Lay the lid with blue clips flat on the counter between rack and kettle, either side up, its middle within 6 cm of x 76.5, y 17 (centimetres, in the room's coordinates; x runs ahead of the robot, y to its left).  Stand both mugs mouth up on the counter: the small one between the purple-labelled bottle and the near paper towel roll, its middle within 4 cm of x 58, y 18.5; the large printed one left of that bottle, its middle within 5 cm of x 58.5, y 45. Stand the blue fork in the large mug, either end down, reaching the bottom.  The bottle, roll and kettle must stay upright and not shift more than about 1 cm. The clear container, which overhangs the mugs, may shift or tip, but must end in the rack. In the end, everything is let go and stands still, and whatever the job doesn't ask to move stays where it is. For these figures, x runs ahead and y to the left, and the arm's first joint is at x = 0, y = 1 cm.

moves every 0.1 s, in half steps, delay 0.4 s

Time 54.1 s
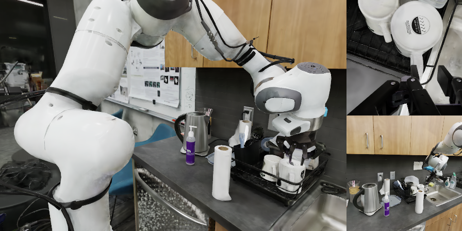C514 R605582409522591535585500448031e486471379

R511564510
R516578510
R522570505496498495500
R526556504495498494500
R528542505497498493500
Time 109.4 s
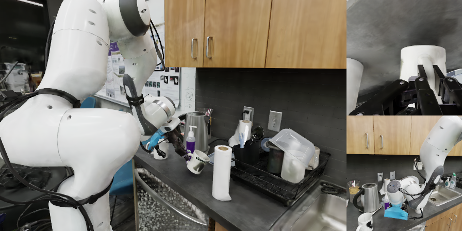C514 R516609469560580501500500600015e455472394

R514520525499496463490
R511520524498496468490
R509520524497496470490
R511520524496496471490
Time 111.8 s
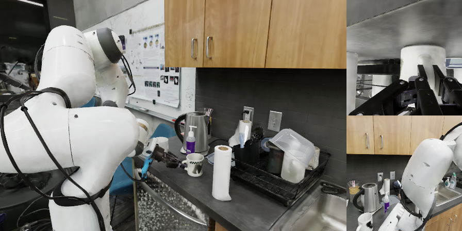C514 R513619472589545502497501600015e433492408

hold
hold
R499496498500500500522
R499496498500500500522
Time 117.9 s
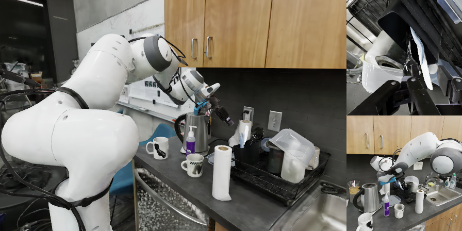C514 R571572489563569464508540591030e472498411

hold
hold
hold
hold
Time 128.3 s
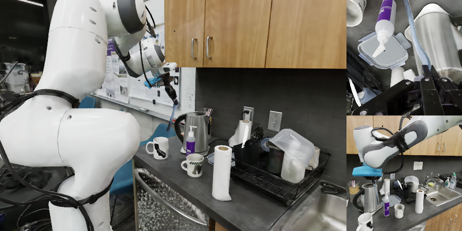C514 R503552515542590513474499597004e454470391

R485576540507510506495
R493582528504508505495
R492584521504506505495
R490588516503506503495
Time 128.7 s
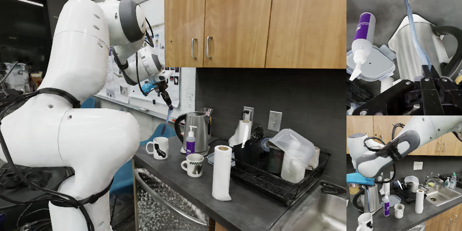C514 R496562525540590519478490597004e453475398

R488586508503506503495
R486582502502506504495
R489560501501506502495
R489552501
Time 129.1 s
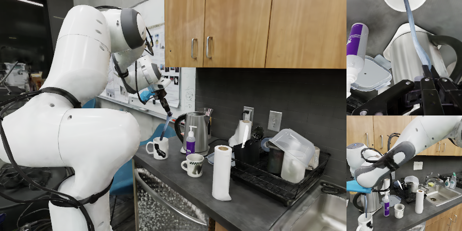C514 R494572527540590519479488597004e452479401

R489546501
R489544501
R492540502
R495538503
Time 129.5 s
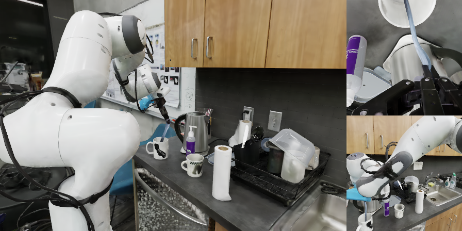C514 R493581527539590519480488597004e452482404

R496534502
R499532503
R498532501
R499530503
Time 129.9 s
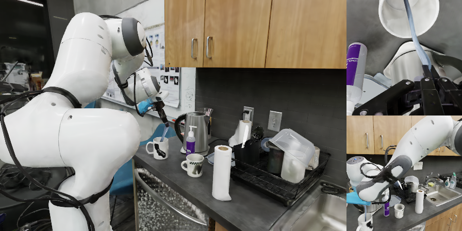C514 R491586526538591519480488597004e451483405

R501528502
R502526504
R503522503
R503518503
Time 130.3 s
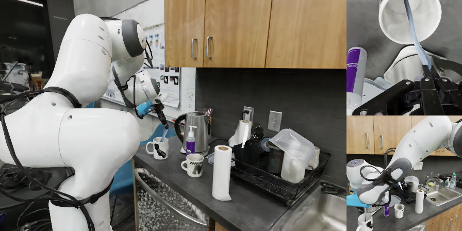C514 R490588526538591519480488597004e451484406

R503516503
R503514503
R503514503
R502512504
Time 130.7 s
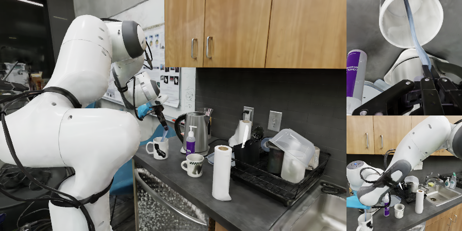C514 R490590526538591519480488597004e451485406

R502510504
R500504504
R500500504
R500500504
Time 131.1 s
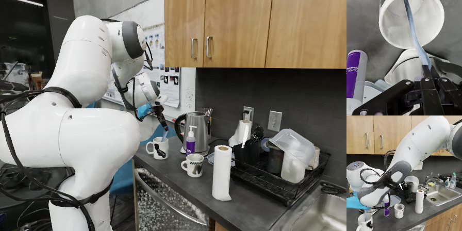C514 R490591526539590519481488597004e451485406

R500500504
R500500504
hold
hold
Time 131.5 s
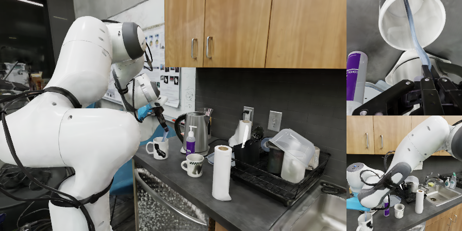C514 R490592526539590519482487598004e451486407

hold
hold
hold
hold
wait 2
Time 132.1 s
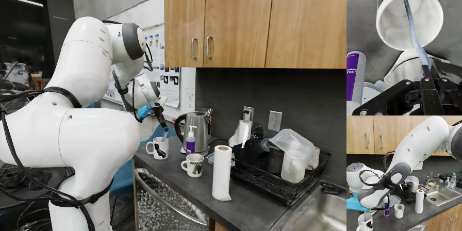C514 R490592526539590519482487597004e451486407

hold
R501500497500500500533
R501500497500500500533
R501500497500500500532
R499500498500500500522
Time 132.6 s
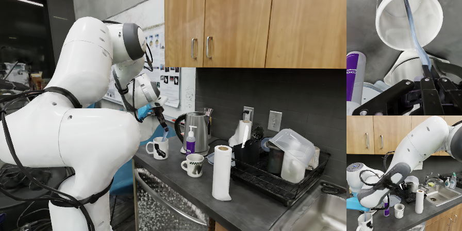C514 R490592527539590519482487597004e451486407

R499498498500500500512
hold
hold
hold
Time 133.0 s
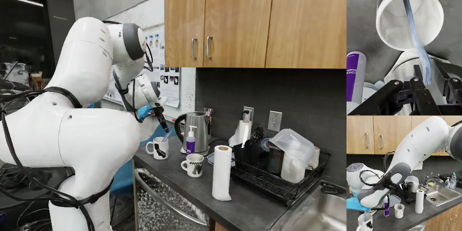C514 R491592526539590519482487598029e451486407

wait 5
R491474495
R482450490
R476428487
R473414479
R468402473
R467396467
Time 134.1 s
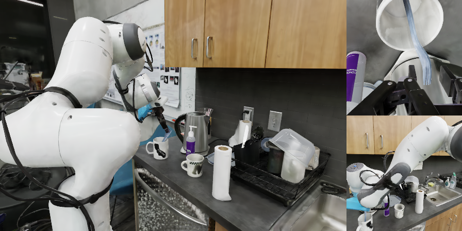C514 R490592527539590519482487597036e451485407

R465384461
R463374458
R472408462
R480446467
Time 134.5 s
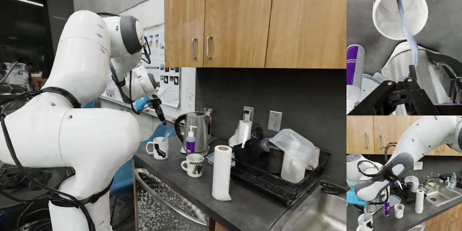C514 R487580527539590521482485597036e450481403

R492484473494496501500
R498508477494496501500
R500514480494496501500
R498506486
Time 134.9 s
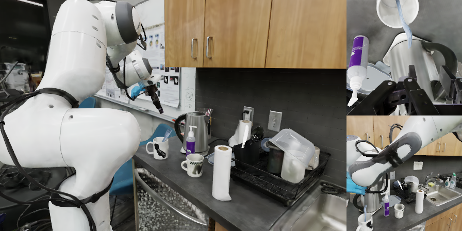C514 R482562525539590521483485597036e449474397

R498498492
R498492496
R497492499
R498494501
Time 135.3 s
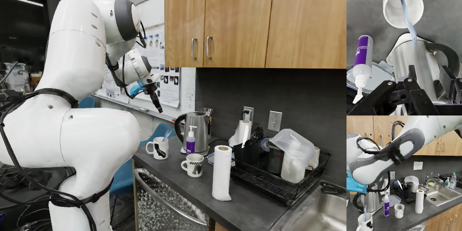C514 R482562523539590519482487598036e449473395

hold
hold
R498504501
R498504501
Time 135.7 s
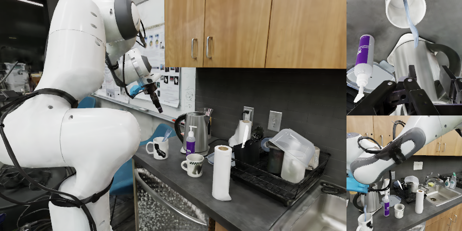C514 R482561522539590519481487597036e449472394

hold
hold
hold
hold
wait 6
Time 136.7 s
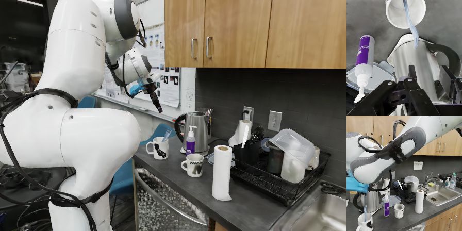C514 R482562522539590519481487597036e449472394

hold
hold
hold
hold
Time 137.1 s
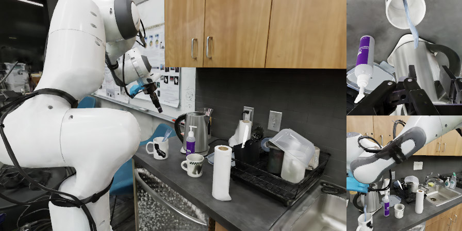C514 R481562522538590519482487597036e449472394

done
